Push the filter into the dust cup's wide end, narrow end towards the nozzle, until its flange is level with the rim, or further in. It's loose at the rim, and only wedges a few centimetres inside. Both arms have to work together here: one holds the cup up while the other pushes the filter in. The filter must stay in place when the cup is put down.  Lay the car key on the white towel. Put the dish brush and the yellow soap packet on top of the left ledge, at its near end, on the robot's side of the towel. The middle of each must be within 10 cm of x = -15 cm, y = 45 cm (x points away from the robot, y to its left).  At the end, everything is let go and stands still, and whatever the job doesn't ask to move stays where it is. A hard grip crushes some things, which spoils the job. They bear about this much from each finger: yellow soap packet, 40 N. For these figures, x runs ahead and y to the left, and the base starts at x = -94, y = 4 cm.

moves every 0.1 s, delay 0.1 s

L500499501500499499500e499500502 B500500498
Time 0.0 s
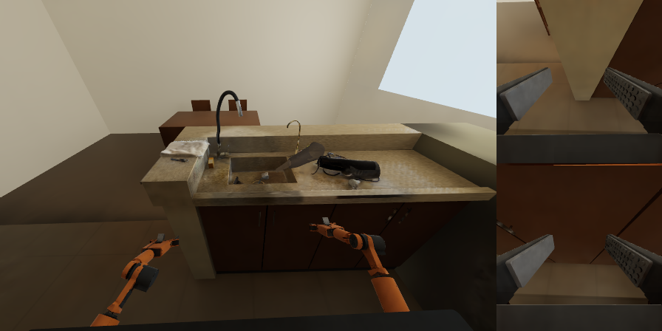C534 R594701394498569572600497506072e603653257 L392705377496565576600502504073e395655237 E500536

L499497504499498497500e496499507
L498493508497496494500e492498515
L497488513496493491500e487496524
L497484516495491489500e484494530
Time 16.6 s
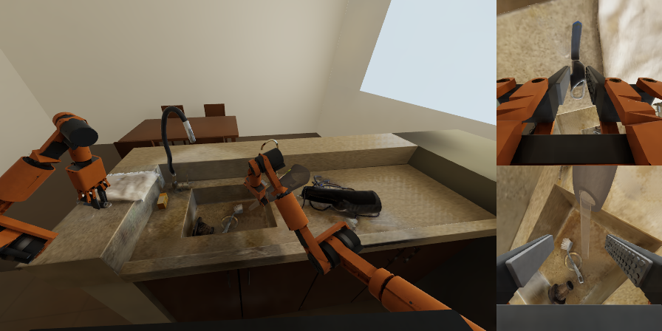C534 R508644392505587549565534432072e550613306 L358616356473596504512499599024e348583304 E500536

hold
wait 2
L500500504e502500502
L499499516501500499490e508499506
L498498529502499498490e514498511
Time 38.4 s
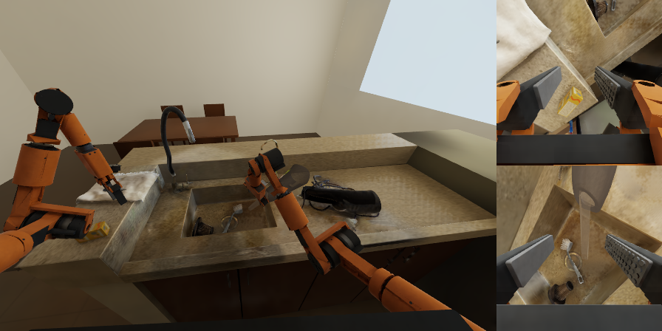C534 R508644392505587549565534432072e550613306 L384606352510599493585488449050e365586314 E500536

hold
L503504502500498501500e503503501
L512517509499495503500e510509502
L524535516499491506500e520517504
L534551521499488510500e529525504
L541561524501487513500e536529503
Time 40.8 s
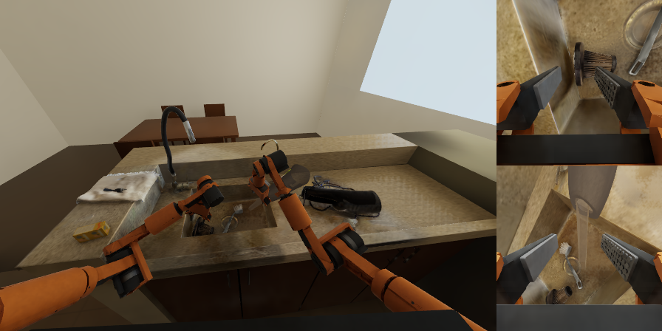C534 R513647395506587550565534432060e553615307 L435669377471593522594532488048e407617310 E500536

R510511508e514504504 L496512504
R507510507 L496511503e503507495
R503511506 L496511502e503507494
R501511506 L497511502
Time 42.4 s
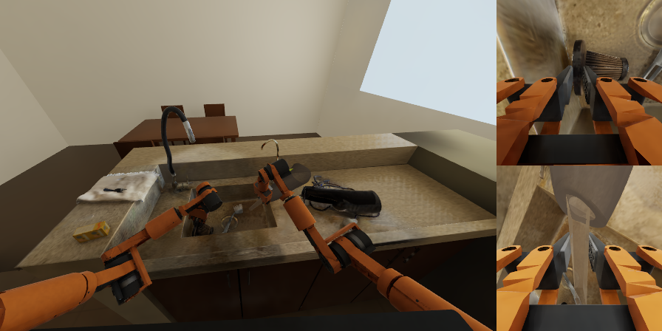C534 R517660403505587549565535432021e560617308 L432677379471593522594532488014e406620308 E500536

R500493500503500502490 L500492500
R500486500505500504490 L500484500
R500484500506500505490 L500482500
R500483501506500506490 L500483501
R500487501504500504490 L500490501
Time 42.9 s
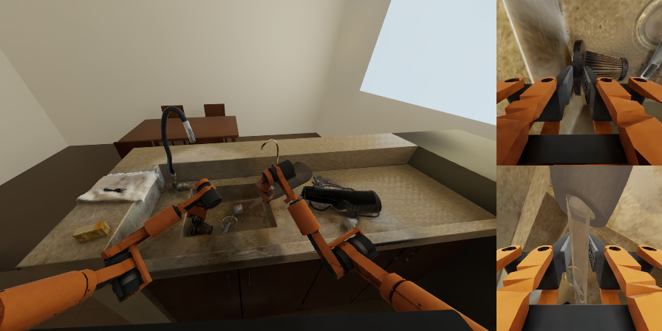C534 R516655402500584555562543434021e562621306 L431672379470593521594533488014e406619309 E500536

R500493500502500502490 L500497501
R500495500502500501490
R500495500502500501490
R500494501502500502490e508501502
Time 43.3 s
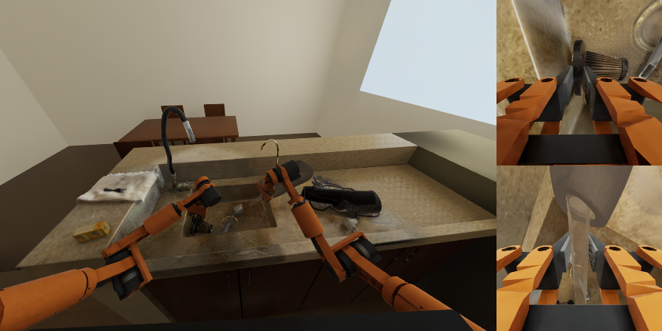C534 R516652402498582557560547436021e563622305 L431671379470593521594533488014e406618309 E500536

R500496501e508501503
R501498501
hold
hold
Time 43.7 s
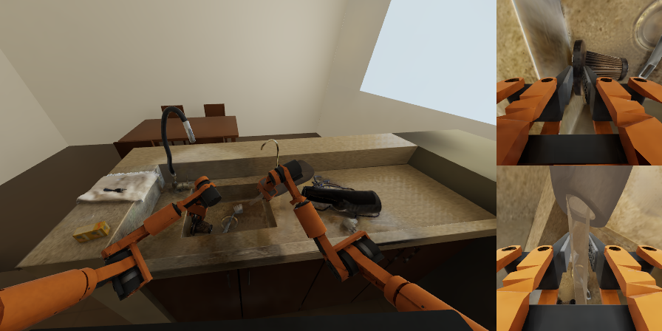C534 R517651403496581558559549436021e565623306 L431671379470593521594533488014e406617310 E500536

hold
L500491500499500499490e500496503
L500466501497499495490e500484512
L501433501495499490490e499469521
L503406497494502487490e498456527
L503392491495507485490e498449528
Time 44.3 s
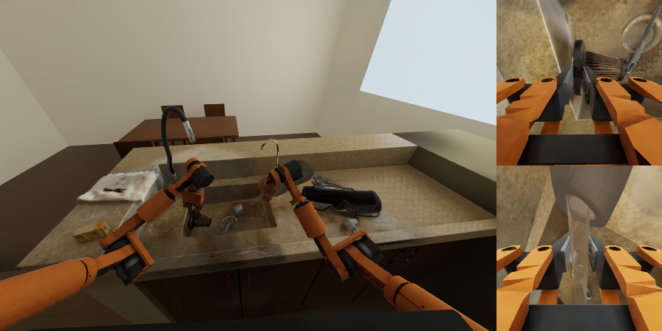C534 R517651403496581558559549436021e565623306 L431651378480597516597522487014e405609315 E500536

L501389484496511485490e499447524
L498398479499513487490e499449520
L496419479501513491490e499459514
L495451486501509495490e500474508
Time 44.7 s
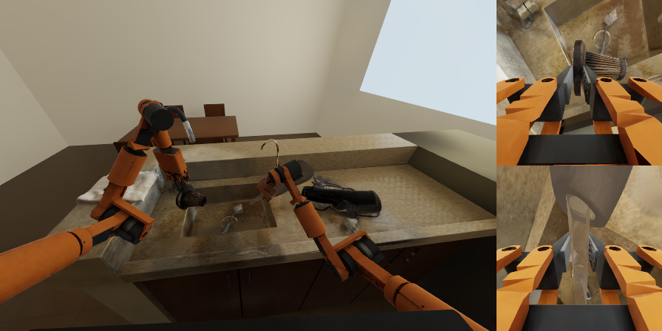C534 R517651403496581558559549436021e565623306 L432609371502599514595502470014e404589324 E500536

L498481495501503498490e500490503
L500497499
hold
hold
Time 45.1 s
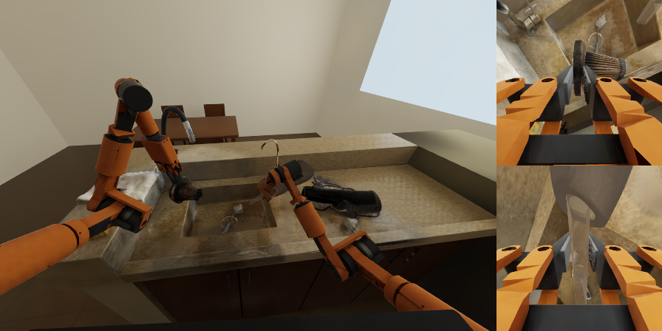C534 R517651403496581558559549436021e565622306 L431599369506599515594500465014e404583326 E500536

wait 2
R499495497e500499501
R495484488499498501490e499496504
R491470477497496501490e498491507
R490459467496494501490e496487510
R490453458495492501490e495485511
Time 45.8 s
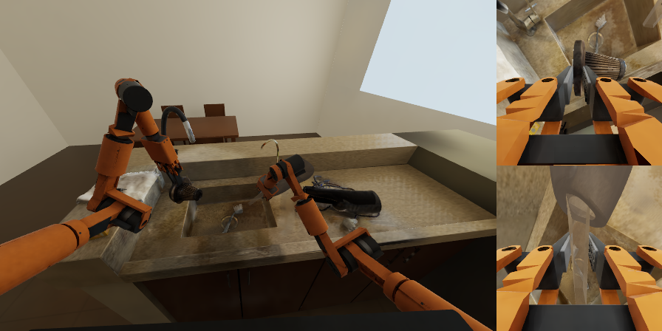C534 R515642395494583556562547437021e565620308 L431600369506599515594500465014e404583326 E500536

R492453452495491501490e495483512
R496457452496491500490e496484511
R500465455497491498490e497486509
R502474464498493498490e497489507
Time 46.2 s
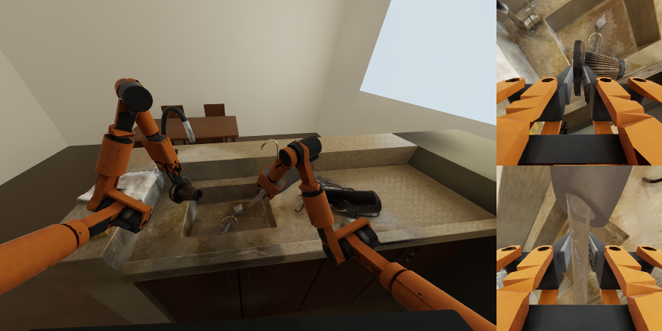C534 R513624376487586549570543443021e563614312 L431600369506599515594500465013e404583326 E500536

R502485478499496499490e498493504
R501495491e500498501
R500499498
hold
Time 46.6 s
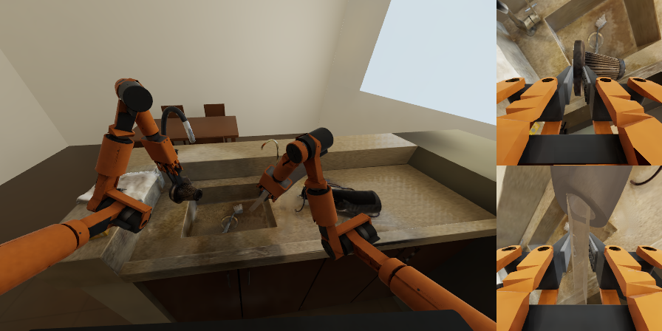C534 R514618368486587547574541446021e562611314 L431600369506599515594500465013e404583326 E500536

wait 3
R500501500500499500490e501501500
R499505499500496499490e504502500
R497509498499491497490e507503500
R497513498498486496490e510504501
R496518496498482496490e514506500
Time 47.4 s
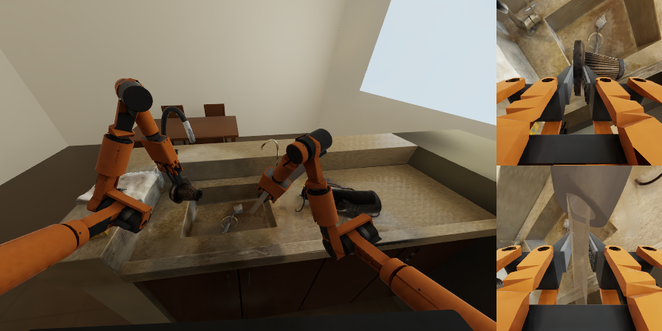C534 R512620367483588545580539453021e564612314 L431600369506599515594500465013e404583326 E500536

R496522494497479495490e518508500
R496524492497476495490e520508500
R496526489497474497490e523509499
R496529485496472498490e525510498
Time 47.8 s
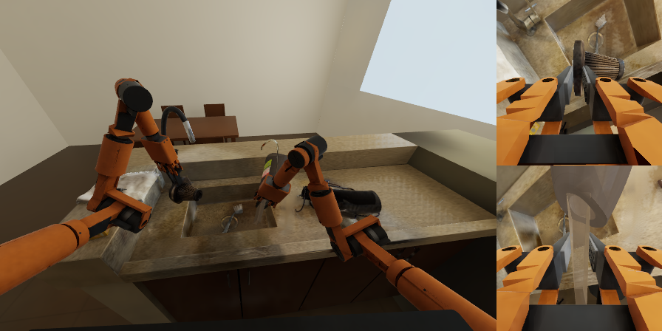C534 R510630364476591535593531482021e571615315 L431600369506599515594500465013e404583326 E500536

R497529482495470499490e526510498
R498528478495469500490e528509497
R499526475496469503490e529510496
R500524473496470506490e530511494
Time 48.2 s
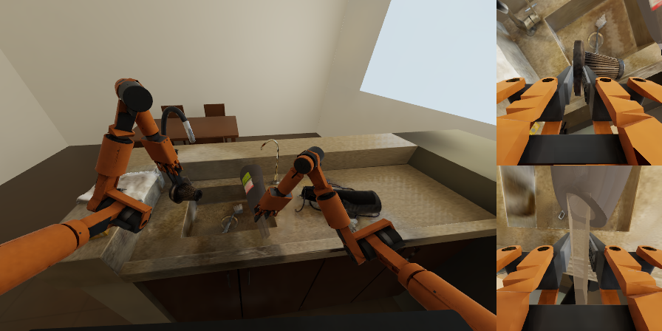C534 R509641355466593515592530525021e582619314 L431600369506599515594500465013e404583326 E500536

R501521472495471508490e531509493
R502517471496472509490e530508493
R503512471497474512490e530508491
R504508472497476514490e530508490
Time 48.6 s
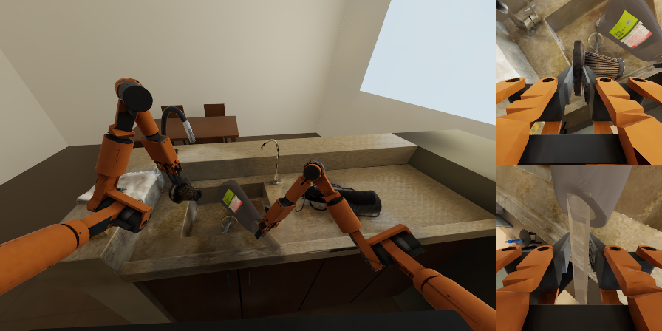C534 R509649343453588492569542559021e595623311 L431600369506599515594500465013e404583326 E500536

R505503474497480515490e529506490
R505499477498482516490e527505490
R506496481499485516490e526504490
R507494484499488515490e524504490
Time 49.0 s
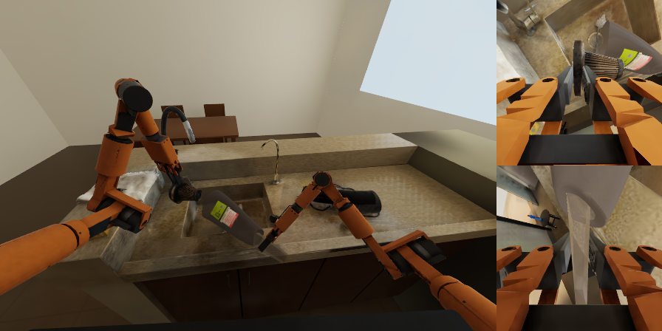C534 R511650332440575472537557574021e607626308 L431600369506599515594500465013e404583326 E500536

R507492487499490515490e521503490
R506491490500492514490e519503491
R506492493501494512490e516502492
R505493496501496510490e513502493
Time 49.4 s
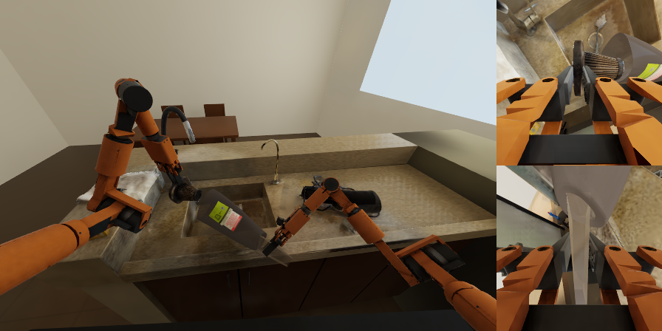C534 R514647327430561462513562577021e615627304 L431600369506599515594500465013e404583326 E500536

R504494498500498507490e509501495
R502496498500499504490e505500497
R501498499e502500499
hold
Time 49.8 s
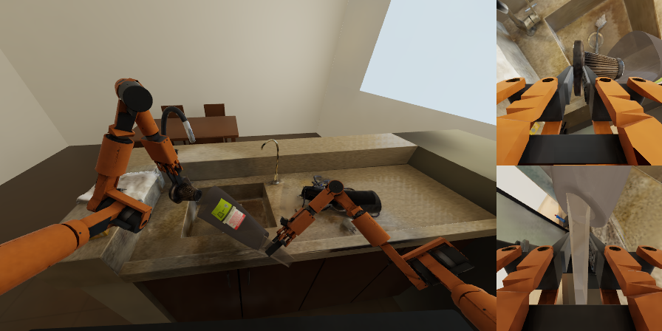C534 R515645326427555460506563577021e619627302 L431600369506599515594500465013e404583326 E500536

hold
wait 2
L508502498499501499490
L515505496499501498490
L519506495499501497490
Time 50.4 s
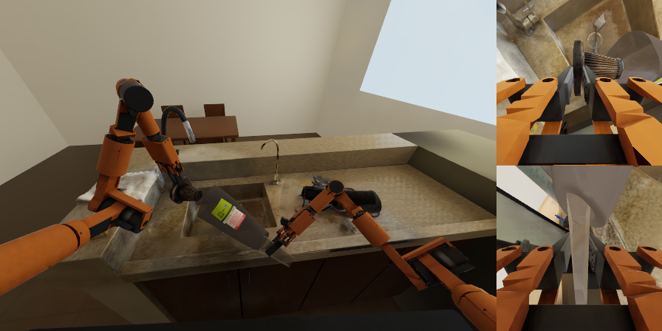C534 R515645326427555460505563578021e619627302 L433600368507599514594499465013e405584326 E500536

L519507495498501497490e502504499
L519507494e500503499
L519507494499501498490
L519507493
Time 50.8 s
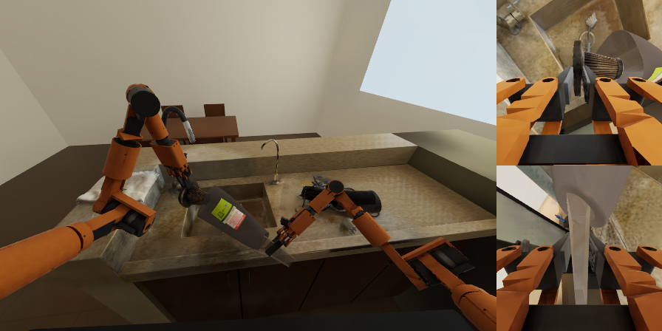C534 R515645326426555460505563578021e619627302 L441603366510599512593495464013e407586325 E500536

L519506493
L519506493e502502500
L518507493e499501500
L515506493
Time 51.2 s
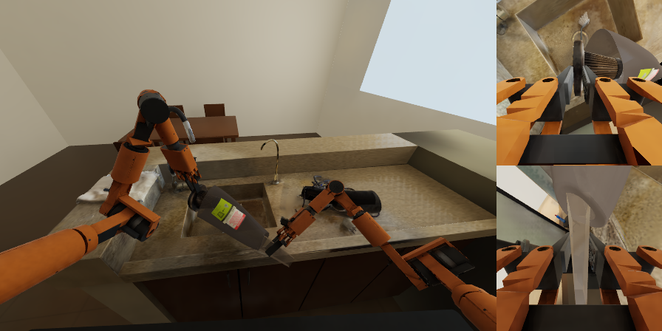C534 R515645326426555460505563578021e619627302 L449606364511599512593494464013e411587325 E500536

L514505494
L511504495
L509503497e496499501
L509503497e494497502
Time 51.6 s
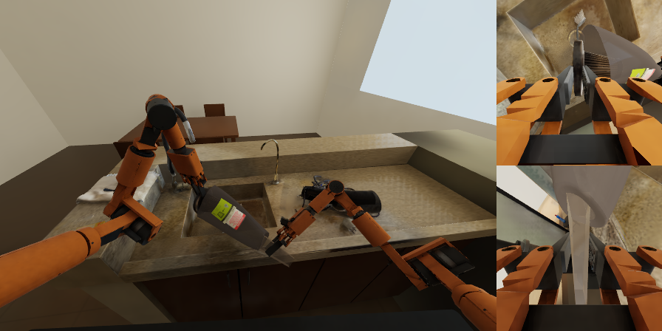C534 R515645326426555460505563578021e619627302 L454608362511599511593493463013e412589324 E500536

L507503497
L503502499500500500515
L499500501500500500515
L497491500500500500513
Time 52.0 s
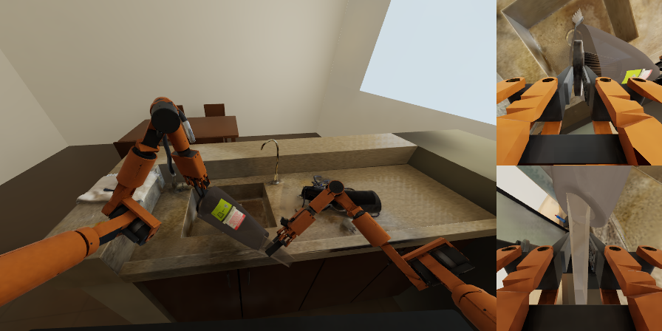C534 R515645326426555460505563577021e619627302 L456609361511599511593494463018e411588325 E500536

L497482498e495484505
L498479498499499499500e494482506
L497480498498497497500
L498491499495492494505
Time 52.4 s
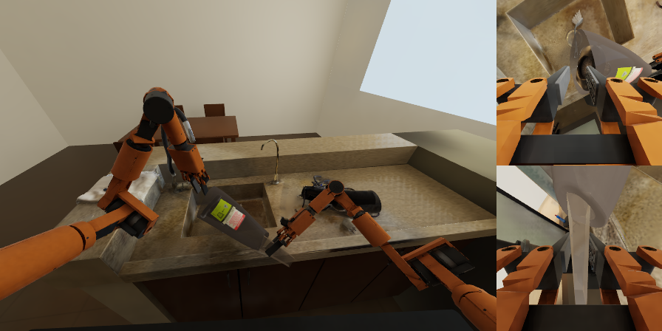C534 R515645326426555460505563577021e619627302 L456603360513599511593492465025e410584326 E500536

L498501501493489491505
L498506501492488489507
L498507501491487489506
L498507501491487490507e488511496
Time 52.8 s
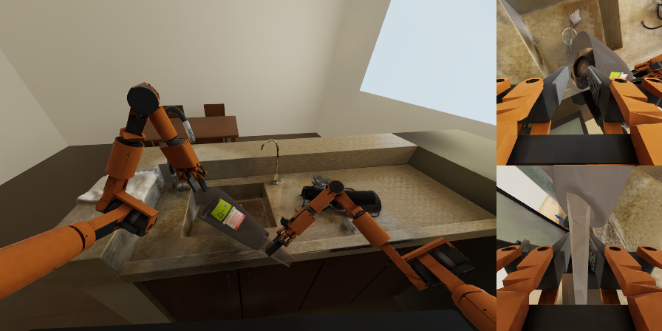C534 R515645326426555460505563577021e619627302 L455602360525597504595476482030e409585325 E500536

L499506502491487490505e487512496
L498506502490488490507
L498506501489488490505
L498506501488488491507
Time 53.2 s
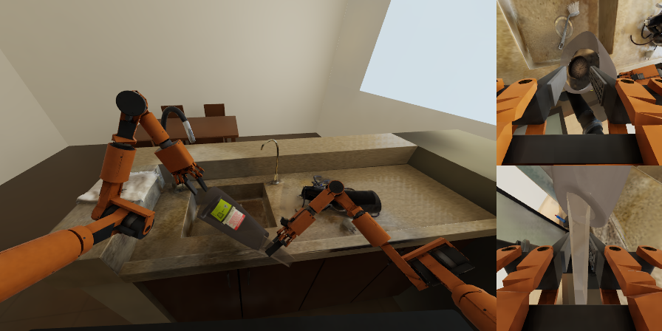C534 R515645326426555460505563577021e619627302 L454604361539592497592461504036e405590323 E500536

L498506501488488491505
L498506501488488491507
L498506501487489491505
L498506501487489492507
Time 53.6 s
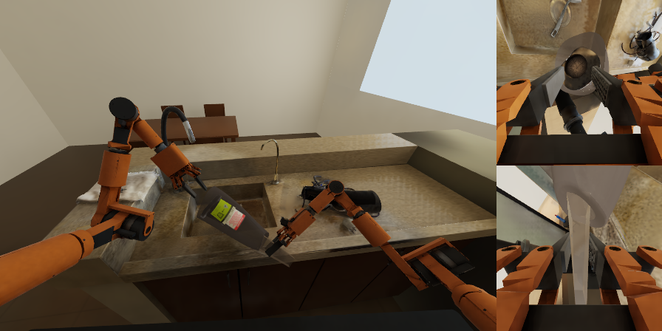C534 R515645326426555460505563577021e619627302 L453607361553584490583451528042e404595321 E500536

L498506502487489492505
L498506502486490492507
L498506501484491493505
L498505501484491493507
